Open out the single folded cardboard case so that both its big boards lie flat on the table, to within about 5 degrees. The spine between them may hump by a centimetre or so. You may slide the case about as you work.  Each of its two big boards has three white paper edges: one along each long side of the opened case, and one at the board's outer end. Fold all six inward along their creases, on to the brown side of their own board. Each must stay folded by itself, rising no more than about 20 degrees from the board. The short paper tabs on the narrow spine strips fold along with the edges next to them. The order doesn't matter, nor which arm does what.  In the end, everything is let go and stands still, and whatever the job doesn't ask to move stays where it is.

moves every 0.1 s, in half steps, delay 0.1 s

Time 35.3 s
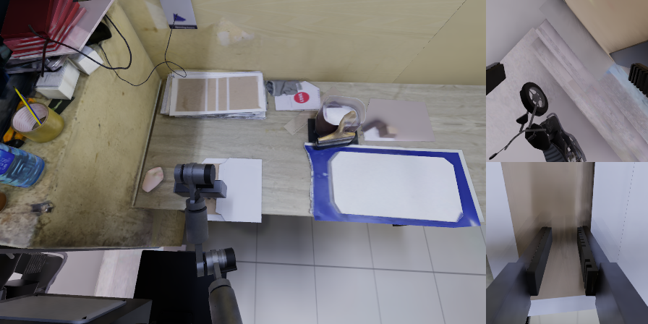C569 R464720298512599499599488494021e466678241 L290639297502595531571521432093e257625269

R504500500
R498492500500500494494
R494484500499500490494
R498490500500502494500
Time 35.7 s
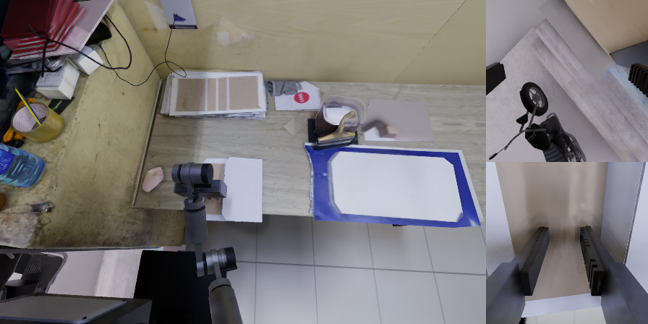C569 R465719298516599499599484494023e466678241 L290639297502595531571521432093e257625269

hold
hold
hold
R502494496506492498500
R506490492512482497500
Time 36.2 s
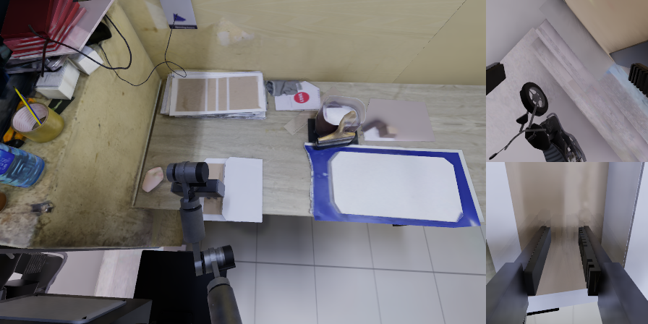C569 R464718298518598500598483495021e466678241 L290639297502595531571521432093e257625269

R511486483522468495500
R517480477530458492500
R516484473534454492500
R516488473534452492500
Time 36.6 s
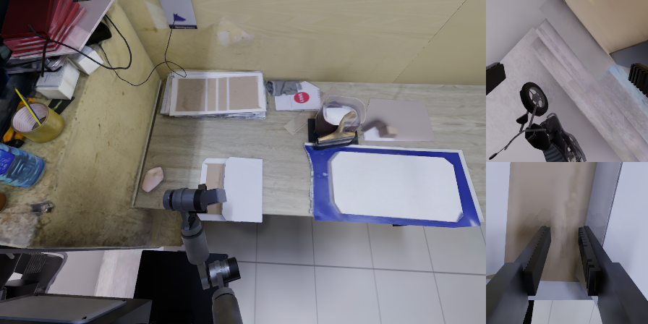C569 R467714294519596522596477516021e471686230 L290639297502595531571521432093e257625269

R516490471534450492500
R516492471536450492500
R516494471536452492500
R516494471534452492500
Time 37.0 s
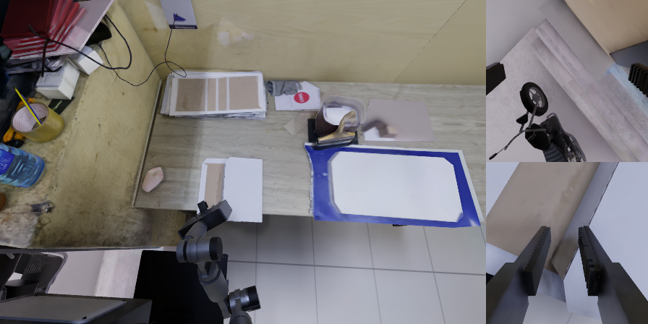C569 R470711289510584553583464542021e488695208 L290639297502595531571521432093e257625269

R516494471533452490500
R518494469535452488500
R520496467537454484500
R520500465539458480500
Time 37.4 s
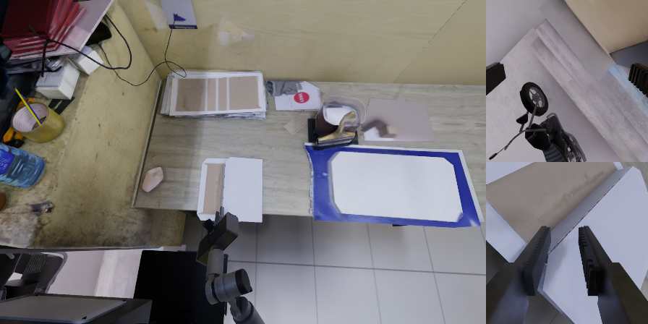C569 R473709284493567574561444556021e518691182 L290639297502595531571521432093e257625269

R522506461540468472500
R524506463544476467500
R520512461542492464500
R520516469536506466500
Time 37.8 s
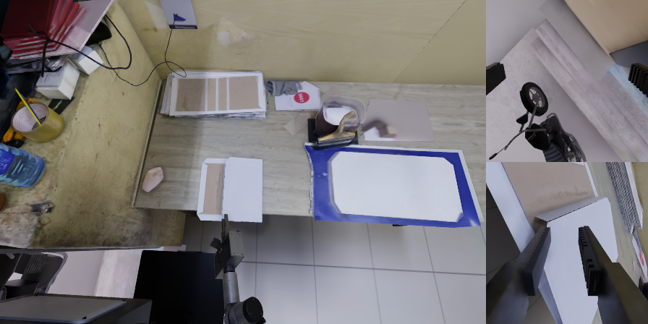C569 R478709277488543589536418544021e538673159 L290639297502595531571521432093e257625269

R506512474525506477500e411484417
R505512476521506477500e418490441
R509512479523510475500
R505510484517508481500
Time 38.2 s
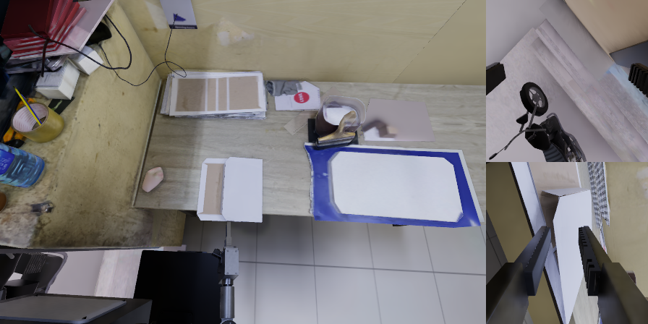C569 R480712272499526597521406525021e523670144 L290639297502595531571521432093e257625269

R502502492513504489500
R500500498506502496500
R500500500
hold
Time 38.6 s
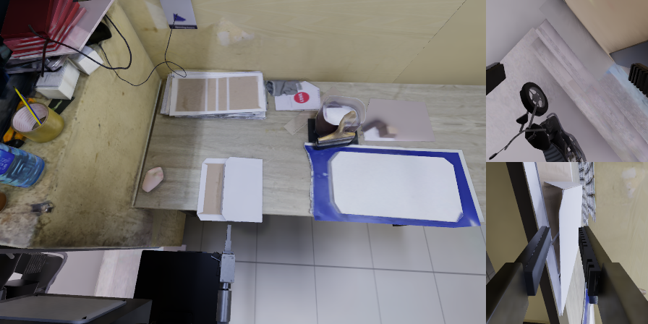C569 R481713270503518598515403518021e520672144 L290639297502595531571521432093e257625269

hold
hold
R499502510
R499506522
R502506530
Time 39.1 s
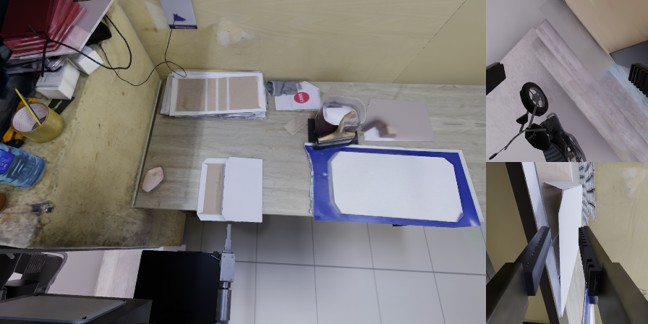C569 R481713271504518598515403518021e520672144 L290639297502595531571521432093e257625269

R502506536
R500504534
R500502530
R501494520502500502500
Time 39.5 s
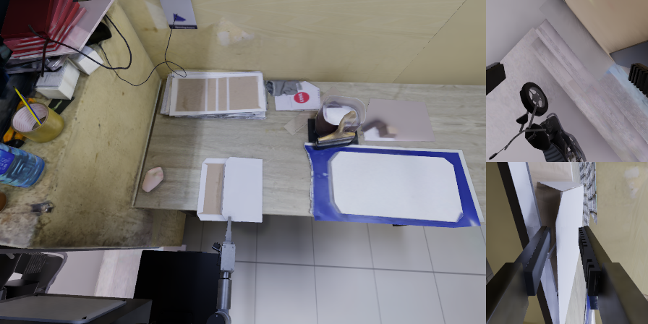C569 R481714278504518598515403518021e517676147 L290639297502595531571521432093e257625269

R502484508
R506478502501504514500
R510472499502506528500
R520458499503508546494
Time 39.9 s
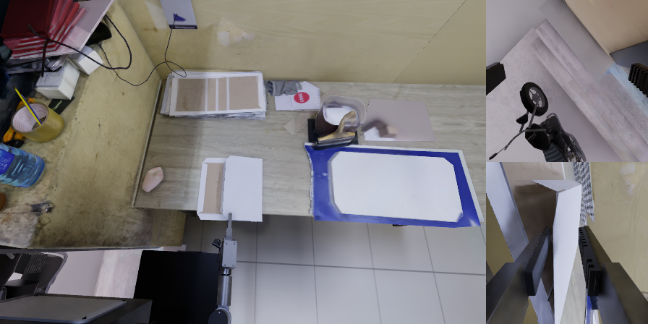C569 R482712280504517598520403516021e517677148 L290639297502595531571521432093e257625269

R530446496501510560494
R540444496502512566494
R546448495502512566500
R552454497504510564500
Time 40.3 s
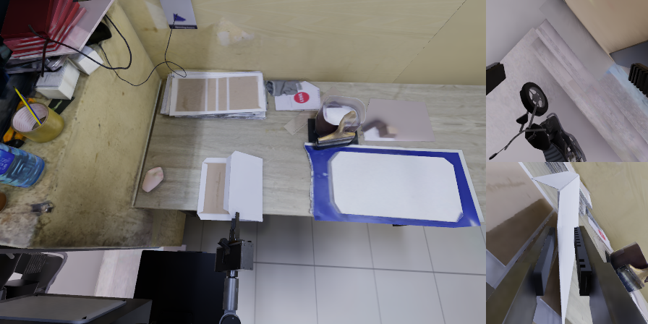C569 R489700280504518598564424511014e523671145 L290639297502595531571521432093e257625269

R558458497504510564500
R562470498502510564500
R564482502502510564500
R566492504502512564500
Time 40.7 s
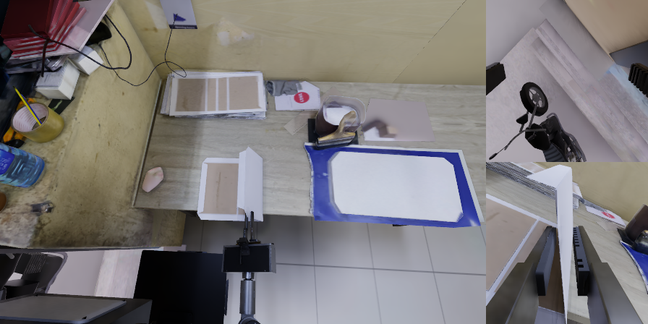C569 R502692280504517598594465503013e532663142 L290639297502595531571521432093e257625269

R566500506502512564500
R572510504502512564500
R576516500504510564500
R578528498504512564500
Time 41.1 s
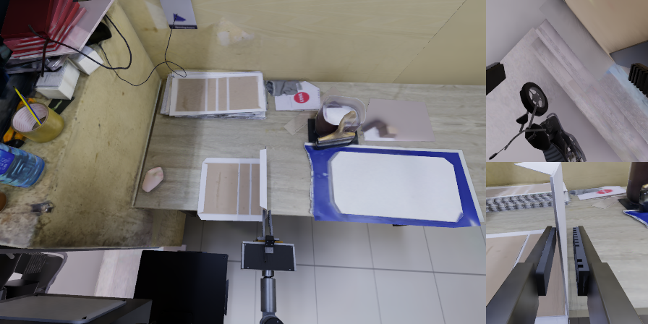C569 R517692281504517598599515494013e533658140 L290639297502595531571521432093e257625269

R580540495502512564500e417532487
R572554496502510566500
R568564496502512566500
R554572493504512566500
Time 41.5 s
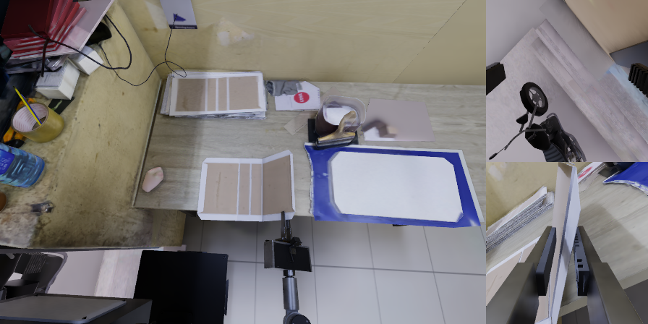C569 R533702280503518598579560486013e519663137 L290639297502595531571521432093e257625269

R541576490504512564500
R524550465503510548505
R507524440502506530505
R499506448501502514506
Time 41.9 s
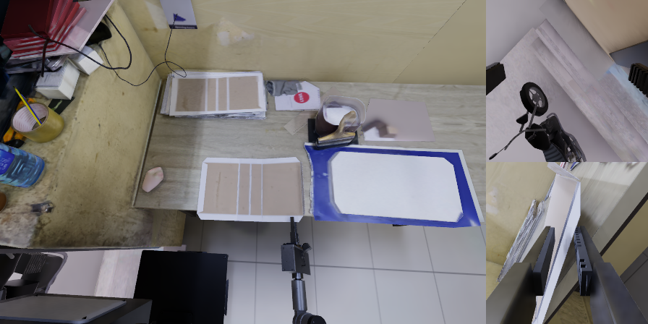C569 R540714277504517598549585483015e513669141 L290639297502595531571521432093e257625269

R498494468
R499494484
R500500494
hold
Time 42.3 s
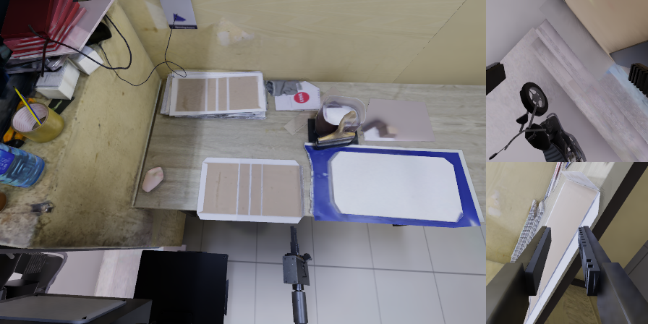C569 R540715268504517598543588483021e509666137 L290639297502595531571521432093e257625269

hold
R498496504496502500507
R496490508492502502507
R491482515484504505517
R489476519480506505515
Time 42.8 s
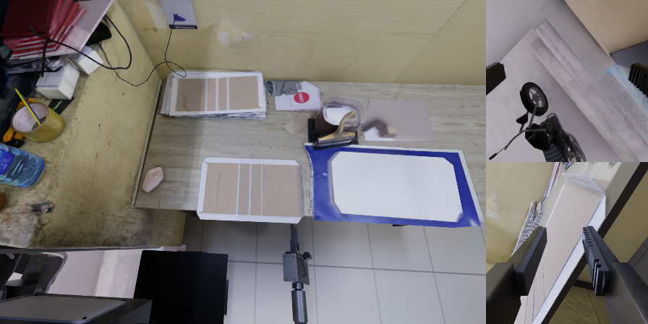C569 R540712270506521598542588478032e516661136 L290639297502595531571521432093e257625269

R482470527476504503522
R482474533468506506516
R463478554455510511519
R456480575443514513512e652506710
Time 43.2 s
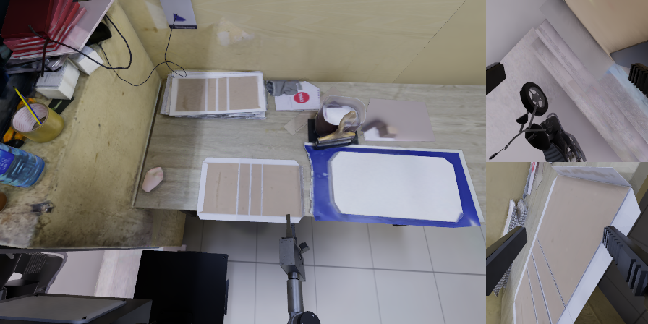C569 R536707277509541591534584458061e549647146 L290639297502595531571521432093e257625269

R445490587431516514508e549632730
R435500592423518518500e471700770
R416492571437502520500e454666745
R390488580433494522500e413630801
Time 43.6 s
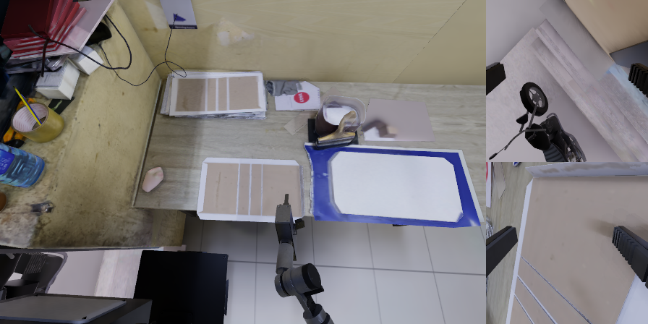C569 R533707290519569570519567428072e559660182 L290639297502595531571521432093e257625269

R404484602435504522500e382570823
R416488611437512520500e374502788
R424492609445514517500
R435512596451514515500
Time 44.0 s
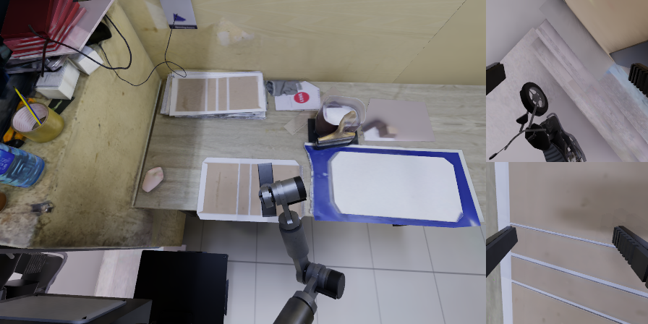C569 R516707310508595529505529404072e538673238 L290639297502595531571521432093e257625269

R439522590457512513500
R452530573466508508500
R461528558478506507500
R474522538486504505500e442464541
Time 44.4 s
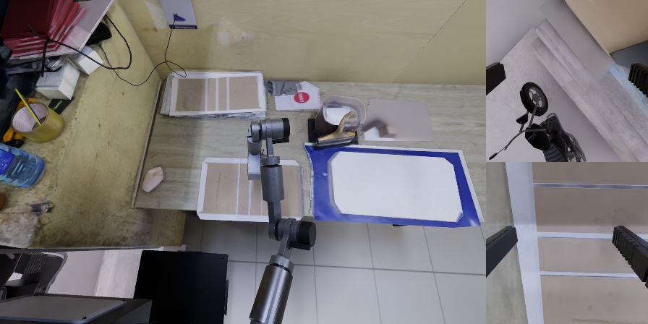C569 R505712326502600501497502400072e521660263 L290639297502595531571521432093e257625269

R485514521492502502500e455476525
R490506509
hold
hold
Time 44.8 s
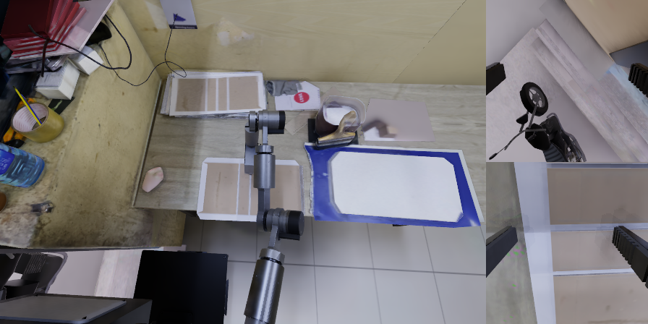C569 R502716331500600494495494400072e513654269 L290639297502595531571521432093e257625269

hold
R500504502
R500508502
R500508502
R500508502
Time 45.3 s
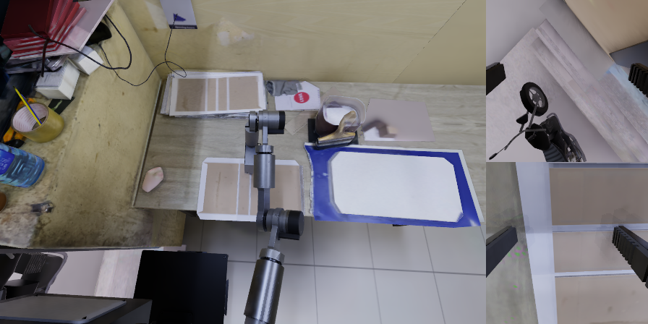C569 R502717331499600494495494400072e513654269 L290639297502595531571521432093e257625269

R502506502
R502506500
R500506500e486508499
R500504502e482508499
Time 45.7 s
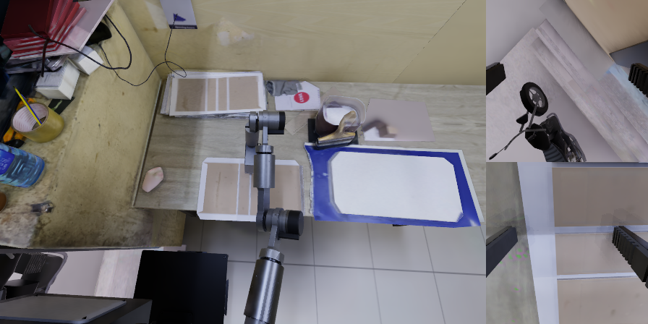C569 R503718332500600494495494400072e512654269 L290639297502595531571521432093e257625269

R498506502
R500506500
R500504500502500498500
R500504502
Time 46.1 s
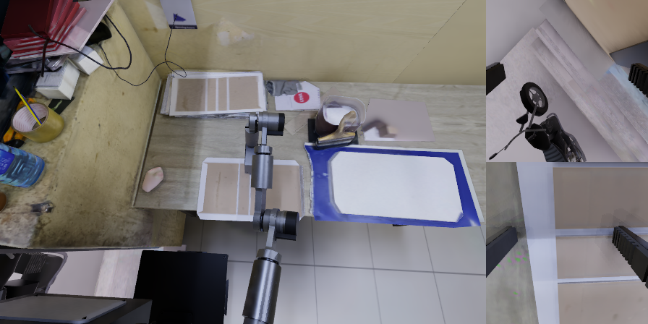C569 R502719332500600494495494400072e510655269 L290639297502595531571521432093e257625269

R500506500
R500506500
R500504500
R500504500
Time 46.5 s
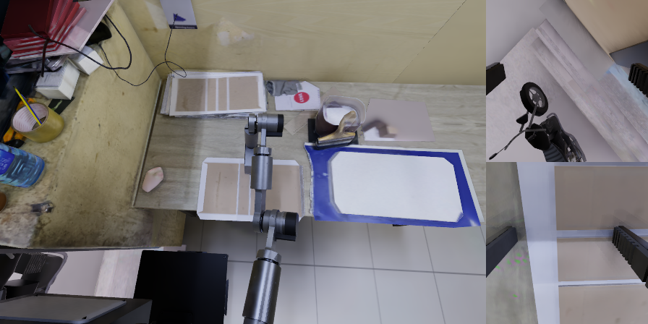C569 R502720332500600495495495400072e510656268 L290639297502595531571521432093e257625269

hold
Re488502501
Re488500501
hold
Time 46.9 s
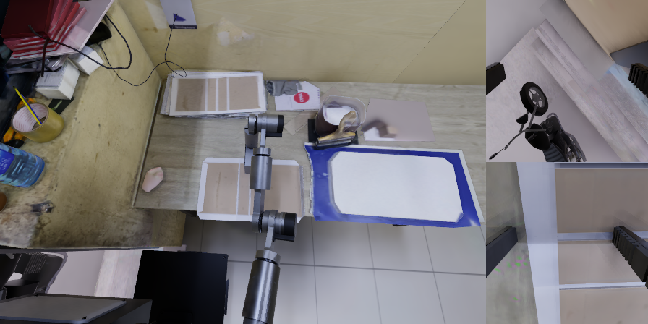C569 R503720332501600495495495400072e509656268 L290639297502595531571521432093e257625269

hold
hold
R500502496498500500491
R499504490498500500491
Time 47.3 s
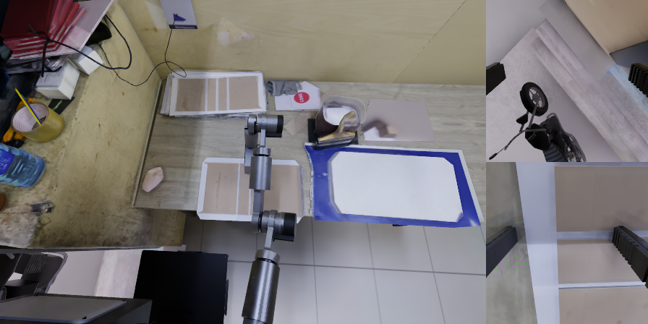C569 R502720332501600495495495400070e509657268 L290639297502595531571521432093e257625269

R500506492502500500494
R500508496
R500504498506500500500
R500500498508500500500
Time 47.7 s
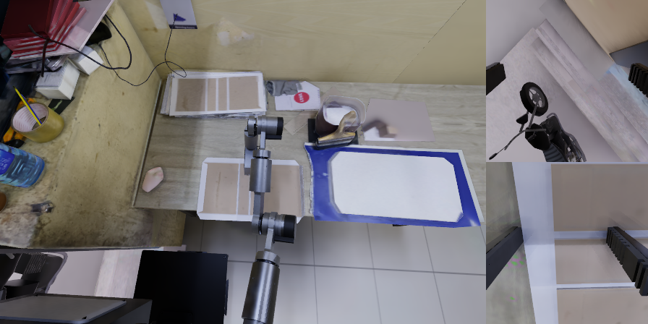C569 R502721331501600497495497400063e509659267 L290639297502595531571521432093e257625269

R502500496508500500500
R502500496508500500500e493526482
R500502502502500500505e486510493
R500504506498500500505
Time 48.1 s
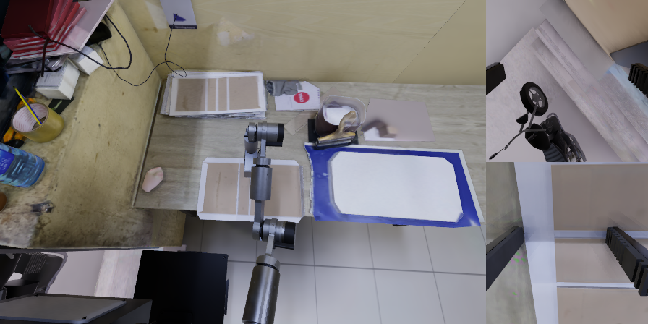C569 R502720332500600503495503400063e509663264 L290639297502595531571521432093e257625269

R500502504494500500500
R502502500488500501500
R502502494492500500492
R499500490498500500492
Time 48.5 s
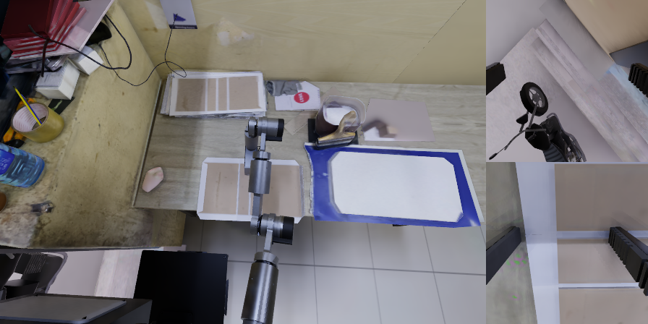C569 R502721332500600498495498400065e508660266 L290639297502595531571521432093e257625269

R500502492504500500494
R500500496510500499495
R502500496514500499495
R502498496516500499495e494544466
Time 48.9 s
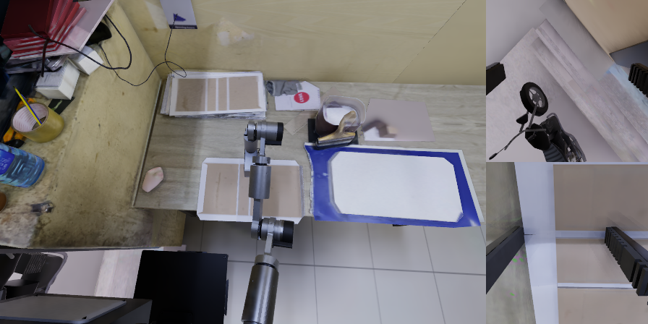C569 R502720331501600503496503400060e508664263 L290639297502595531571521432093e257625269

R500498494518500499504e492544464
R502500492518500499500
R502500492518500499490
R502498492518502499494
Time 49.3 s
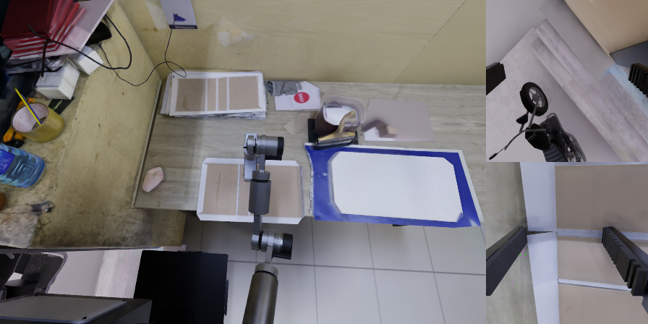C569 R502719331501598517496517402055e508673256 L290639297502595531571521432093e257625269

R502500492516500499493
R501502490516500499495
R503502490514502499490
R503502490510502499492
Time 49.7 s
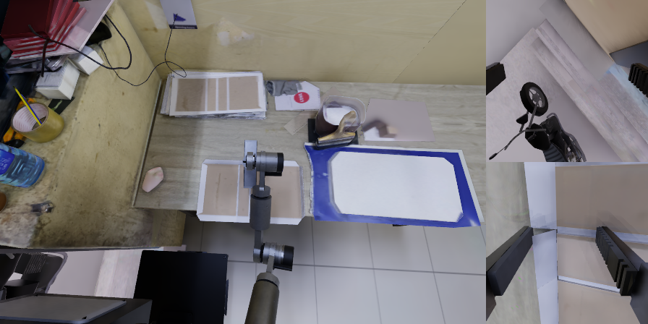C569 R502718330502595530496530405045e510679248 L290639297502595531571521432093e257625269

R503504488504500500487
R503506488496500500490
R504506492496502500495
R504506494488502501491
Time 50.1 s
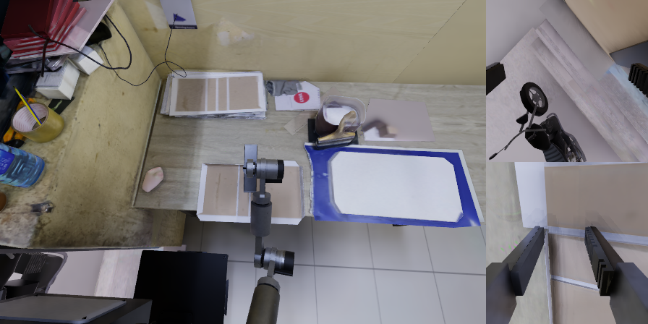C569 R502719328502595532496532405030e510681245 L290639297502595531571521432093e257625269

R503508490478500501492
R502504494484500501500
R502502498484502499500
R504504496478502499500
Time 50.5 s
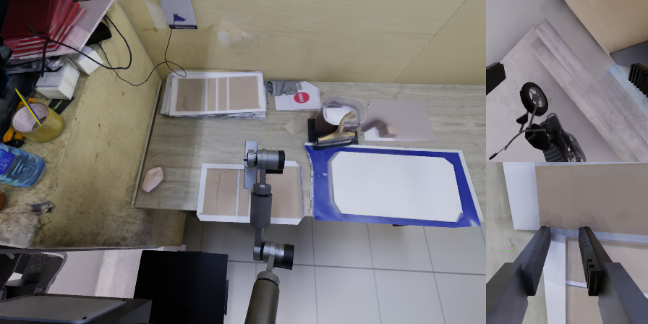C569 R502720327501597523496523403022e510678249 L290639297502595531571521432093e257625269

R502504498476500501500
R502504498476500501500
R502490498486500501500
R502476498
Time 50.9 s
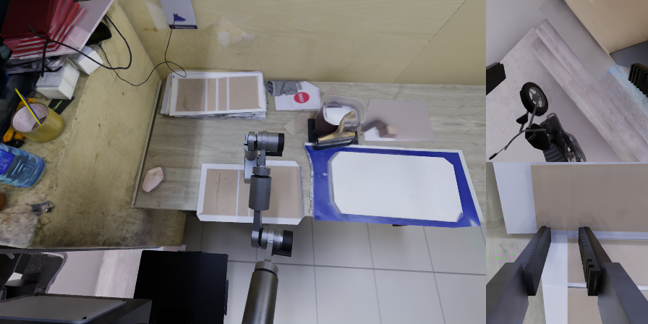C569 R502720326500600505495505400021e508669259 L290639297502595531571521432093e257625269

R502484500
Re488502501
Re488502499
hold
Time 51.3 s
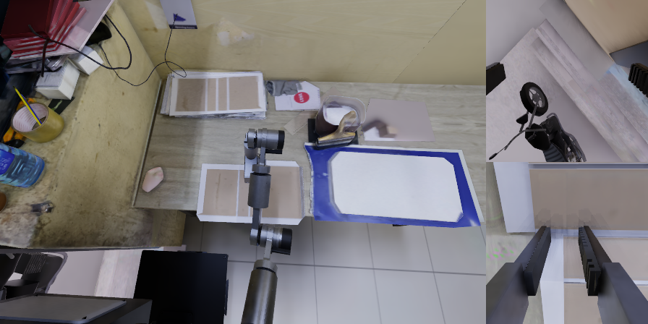C569 R502718326501600504496504400021e507668260 L290639297502595531571521432093e257625269

hold
hold
R504500504498502500510
R508500506498502500510
R513500509498500500519
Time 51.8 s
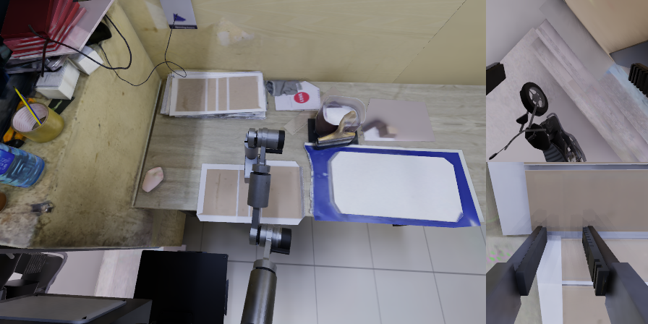C569 R502719325501600502495502400027e507668260 L290639297502595531571521432093e257625269

R515500511496500500515
R515498511496502500522
R515498511496502500516
R513500511496502500517
